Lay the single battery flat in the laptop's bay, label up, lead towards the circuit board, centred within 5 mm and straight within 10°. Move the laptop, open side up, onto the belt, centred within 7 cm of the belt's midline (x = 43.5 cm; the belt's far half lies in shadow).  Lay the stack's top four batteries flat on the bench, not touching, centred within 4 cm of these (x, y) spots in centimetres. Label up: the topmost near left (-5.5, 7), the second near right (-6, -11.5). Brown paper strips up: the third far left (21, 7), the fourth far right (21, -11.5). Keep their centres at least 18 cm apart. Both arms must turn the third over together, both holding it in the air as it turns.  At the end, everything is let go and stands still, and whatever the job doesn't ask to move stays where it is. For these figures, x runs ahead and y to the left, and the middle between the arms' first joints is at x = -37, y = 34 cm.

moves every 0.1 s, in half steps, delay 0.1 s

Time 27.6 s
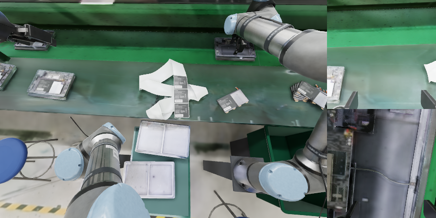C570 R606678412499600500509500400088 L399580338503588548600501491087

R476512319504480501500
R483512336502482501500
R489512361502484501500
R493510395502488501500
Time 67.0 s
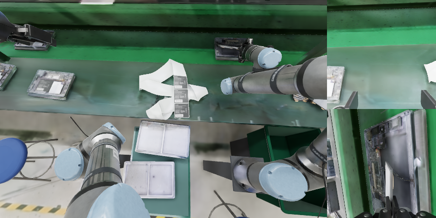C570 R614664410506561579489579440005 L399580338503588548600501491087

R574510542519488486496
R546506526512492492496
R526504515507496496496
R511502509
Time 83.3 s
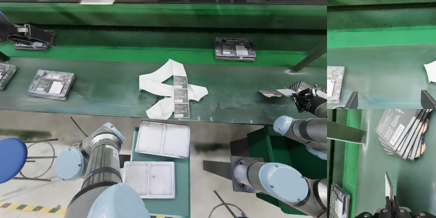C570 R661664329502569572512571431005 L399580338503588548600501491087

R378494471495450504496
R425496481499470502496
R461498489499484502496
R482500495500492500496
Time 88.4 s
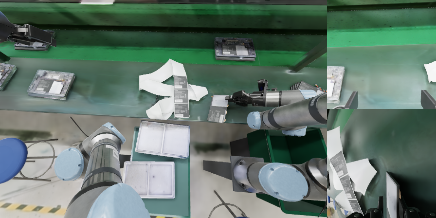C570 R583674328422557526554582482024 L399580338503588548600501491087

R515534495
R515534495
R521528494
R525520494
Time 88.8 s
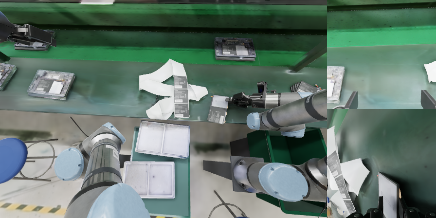C570 R584679327422557526554582482024 L399580338503588548600501491087

R531510493
R533502492
R535480491
R533458492
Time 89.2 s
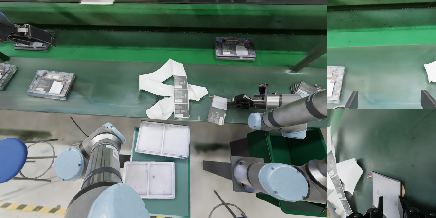C570 R588680326422557526554582482024 L399580338503588548600501491087

R525454494500500500522
R518458497500500500522
R510464499500500500540
R506470500500500500540
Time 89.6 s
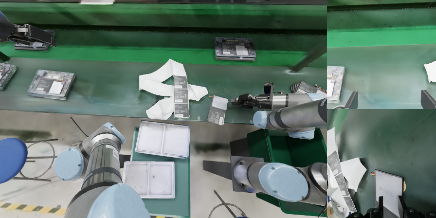C570 R591675325422557526554582482038 L399580338503588548600501491087

R504474501500500500540
R502476501500500500540
R502456501502500499528
R501436504502500499524
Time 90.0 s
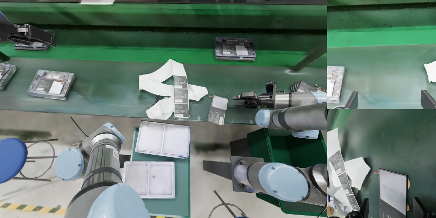C570 R591672325422557525554582481076 L399580338503588548600501491087

R501418504502500499512
R501406504
R501426502
R501446502
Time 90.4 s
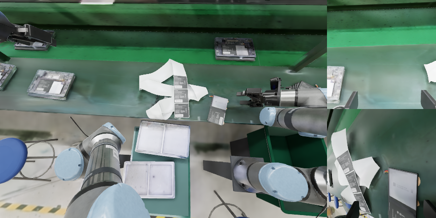C570 R591663325422557526555582482088 L399580338503588548600501491087

R500468500
R501484502
R501492502
R501496502
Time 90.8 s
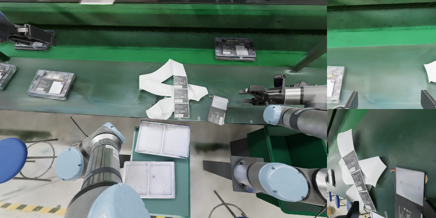C570 R591659325422557526555582482088 L399580338503588548600501491087

hold
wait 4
R506502505498504501500
R522510516491510499500
R544520535482520495500
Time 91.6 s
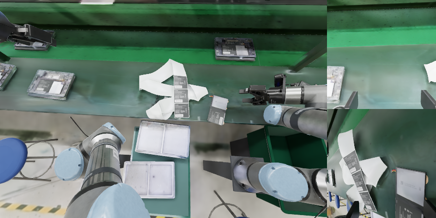C570 R591659325422558526554582481088 L399580338503588548600501491087

R575532554470532490500
R608544573456544486500
R642556588445558484500
R677562594435570480500
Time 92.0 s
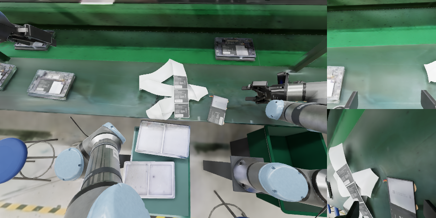C570 R601663333429564528554576463088 L399580338503588548600501491087

R709568595428582478500
R738568588423592475500
R691552563440574481500
R708548551440580481500
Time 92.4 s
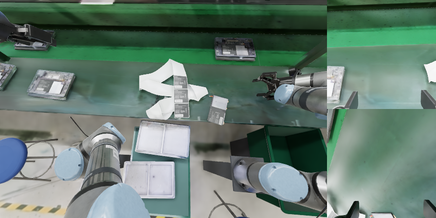C570 R626671344446579528541554427088 L399580338503588548600501491087

R727546537439586479500
R757544526434596476500
R710534515448578480500
R722528501447582479500
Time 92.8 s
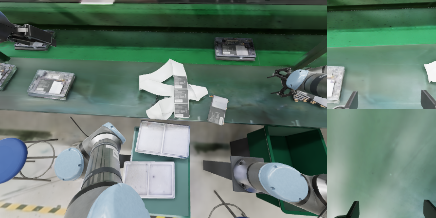C570 R653676349462590523515530406088 L399580338503588548600501491087

R729522484447586477500
R746518470444594475500
R754512455446596473500
R744504444449594472500
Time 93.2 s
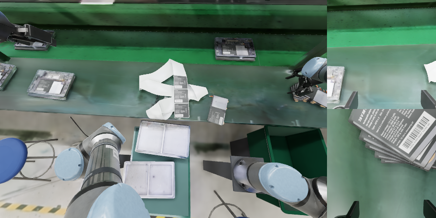C570 R680679348478597513482509402088 L399580338503588548600501491087

R724498438454586472500
R692494437461574476500
R654494442469560480500
R612494455479544486500
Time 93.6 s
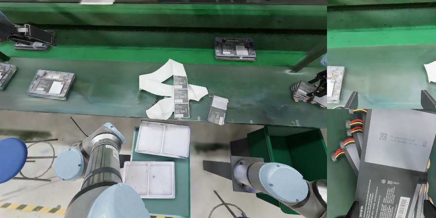C570 R706678341492600500449496414088 L399580338503588548600501491087

R572496469486528490500
R540498481492516494500
R522500489495508497500
R510502493
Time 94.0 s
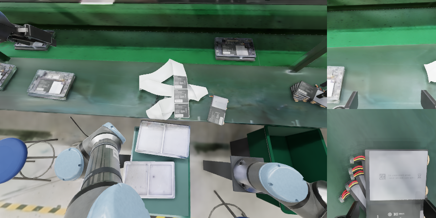C570 R715678338495600495440494420088 L399580338503588548600501491087

R505502496
R503502497
hold
hold
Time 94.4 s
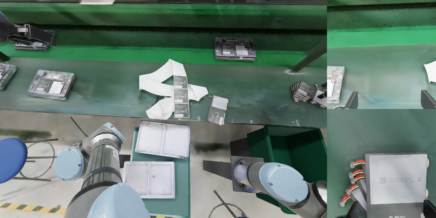C570 R715678337495600495439493421088 L399580338503588548600501491087

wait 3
R498502499
R495502497
R495502497
R494504495
R494502495
R494502495
R494502494
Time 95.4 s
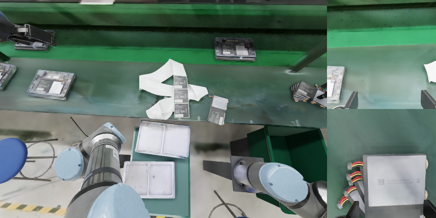C570 R715679336495600494439493421088 L399580338503588548600501491087

R494502495
R494502495
R494500495
R493500496
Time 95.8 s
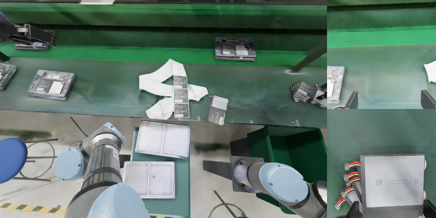C570 R715679336495600494439493421088 L399580338503588548600501491087

R493500496
R493502496
R493502496
R493502496
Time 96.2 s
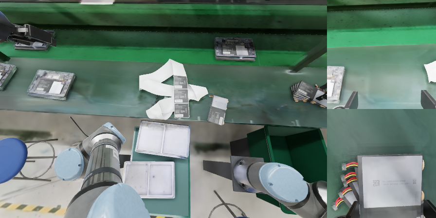C570 R714680335495600494439493421088 L399580338503588548600501491087

R494502495
R494502495
R494502495
R493502496
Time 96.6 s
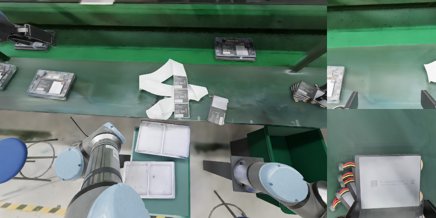C570 R714680334495600494439493421088 L399580338503588548600501491087

R493502496
R493502496
R493502496
R495502497
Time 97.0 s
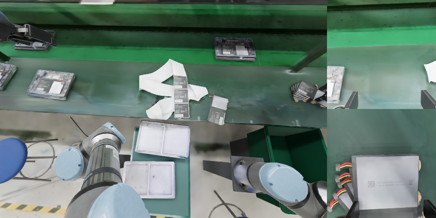C570 R713680334495600494439493421088 L399580338503588548600501491087

R496502499
R496504501
R496504501
R496506501
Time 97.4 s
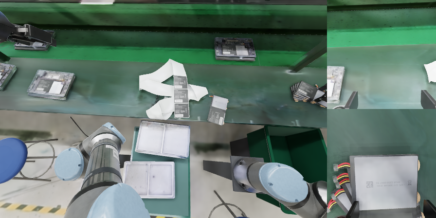C570 R713681333495600494439493421088 L399580338503588548600501491087

R496506501
R498506501
R498508501
R498508501
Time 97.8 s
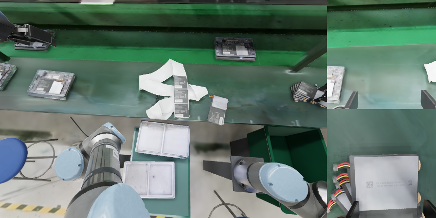C570 R713681333495600495439493421088 L399580338503588548600501491087

R498508501
R498508501
R496508499
R500500500
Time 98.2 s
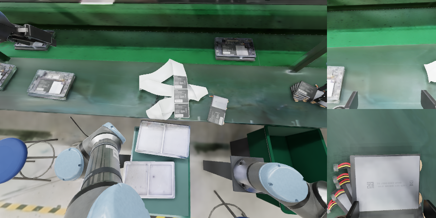C570 R713682334496600495439493421088 L399580338503588548600501491087

hold
R500498500
R500496500
R500494500
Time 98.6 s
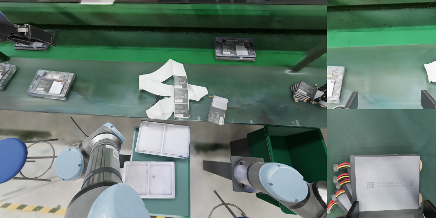C570 R713682334495600495439493421088 L399580338503588548600501491087

R500494500
R500496500
R501496502
R505496509
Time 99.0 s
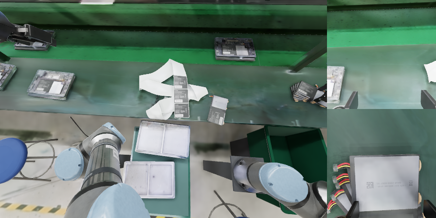C570 R713681334495600494439493421088 L399580338503588548600501491087

R513496521
R517498528
R513502523
R510504518
R505504511
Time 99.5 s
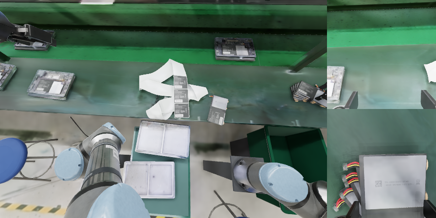C570 R715681336495600495439493421088 L399580338503588548600501491087

R502502506
hold
hold
hold
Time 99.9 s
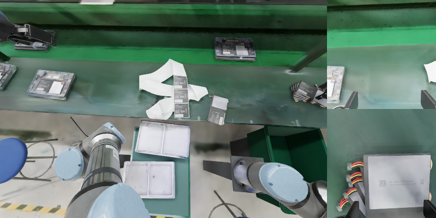C570 R715681337495600495439493421088 L399580338503588548600501491087

hold
R498504501
R498506499
R498508499
R499508496
R496508495
R496506493
R491504486
R486502481500502500500
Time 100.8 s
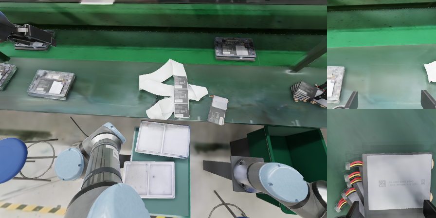C570 R715682337495600494439493421088 L399580338503588548600501491087

R483500478500506500500
R480498475502508499500
R480498475502510499500
R477498474502510499500
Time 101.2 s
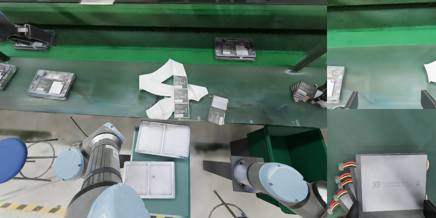C570 R713683334495600495438493422088 L399580338503588548600501491087

R477498474500510500500
R477498474500510500500
R483488478503508497500
R488478483505506494500
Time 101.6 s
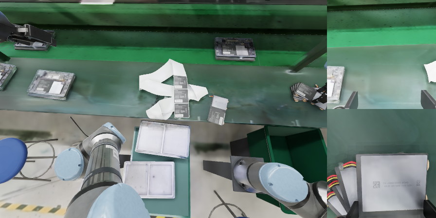C570 R710682331495600495434493425088 L399580338503588548600501491087

R490474480516504485485
R490474476526502475485
R491476469534500469473
R489478466538500465473
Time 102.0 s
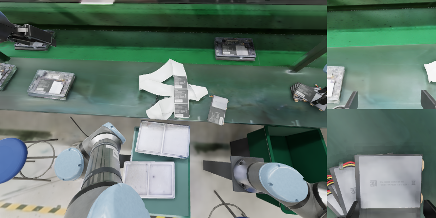C570 R709680329502600502433503426074 L399580338503588548600501491087

R491482471531500472486
R491484471529500472476
R492484473530500474487
R492486475528500475488
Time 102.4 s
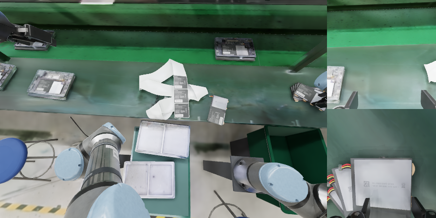C570 R708678326514598516435521427060 L399580338503588548600501491087

R492486475528500475476
R493486477526500477487
R493486477525500478488
R494488479521500481488
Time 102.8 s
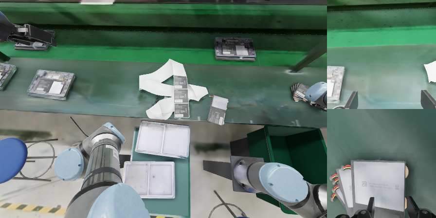C570 R707677323524593527438536431038 L399580338503588548600501491087

R494490481521500481490
R495490483521500481490
R493492485521500481490
R493492485519500481490
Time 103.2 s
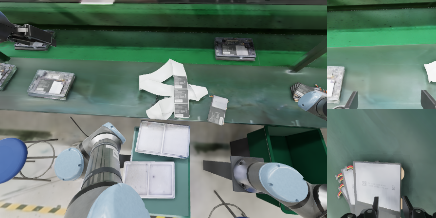C570 R706675321531588535441547434028 L399580338503588548600501491087

R493494485518500484500
R496496487519500481500
R496500489521500481500
R497502490523500478500
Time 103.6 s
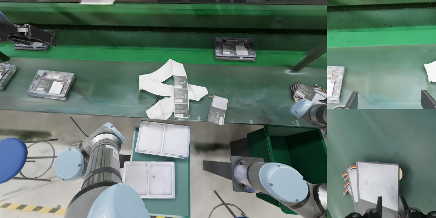C570 R706675320537583542445556439027 L399580338503588548600501491087

R496502493521500479500
R496502493521500479500
R496502493521500481500
R496502493521500481500
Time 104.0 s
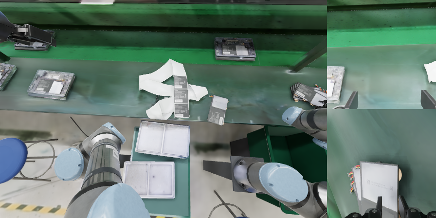C570 R705675319544575549450566444027 L399580338503588548600501491087

R496502493521500481500
R498502494518500484500
R498502494518502484500
R498502494518502482500
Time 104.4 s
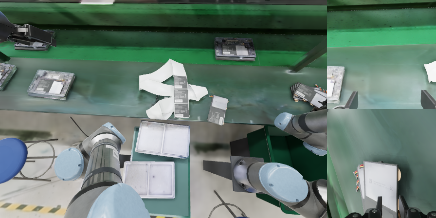C570 R705675319549567556455574450027 L399580338503588548600501491087

R496502495519502481500
R496502495521500481500
R496502495518500484500
R498500494513500488500
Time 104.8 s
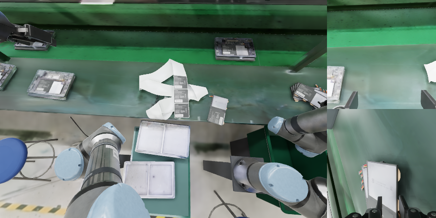C570 R705676319554558561461581457027 L399580338503588548600501491087

R498500494508500491500
R499500496
hold
hold
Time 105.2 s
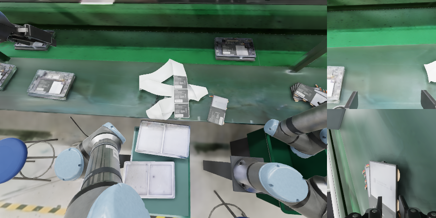C570 R704676318556554562464584460027 L399580338503588548600501491087

hold
hold
hold
hold
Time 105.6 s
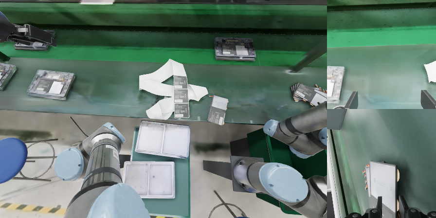C570 R704676318556554562464584459027 L399580338503588548600501491087

hold
R506506506
R510512514
R514518517
R517522520
R519524519
R519522521
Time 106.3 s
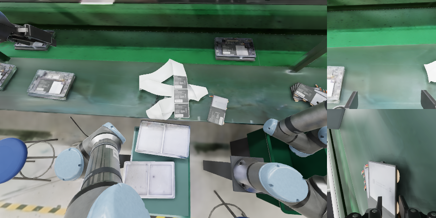C570 R706678320556554562464584459027 L399580338503588548600501491087

R522518523
R522512523
R518508518
R512504513
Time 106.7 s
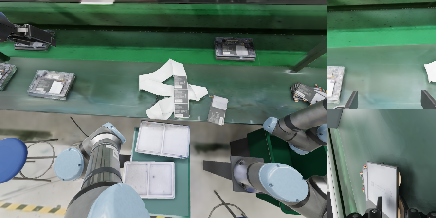C570 R708680323556554562464584459027 L399580338503588548600501491087

R508492506507500496474
R505482503512500490474
R503476503512500490474
R503474503510500493490
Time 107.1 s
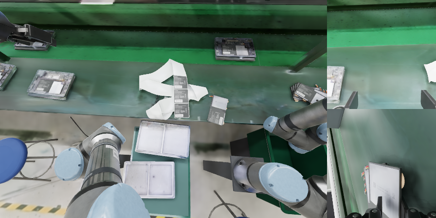C570 R709679323557551564466586462014 L399580338503588548600501491087

R506472505505500496486
R507470508503500497488
R509466510502500499489
R510464512502500499490
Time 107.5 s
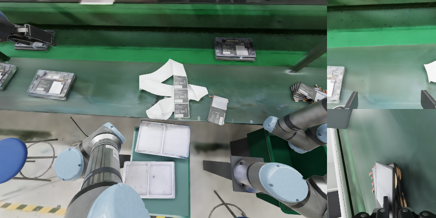C570 R709675324558549565468587464010 L399580338503588548600501491087

R512462513500500500491
R515462514500500500492
R512456511500500500493
R509450508500500500495
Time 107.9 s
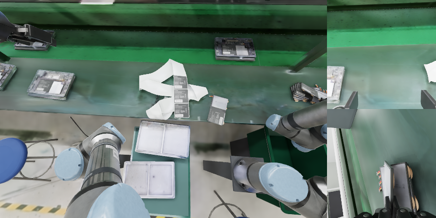C570 R711671325558549565468587464005 L399580338503588548600501491087

R506458505502500499495
R505468503502500499495
R502482501
R502490499
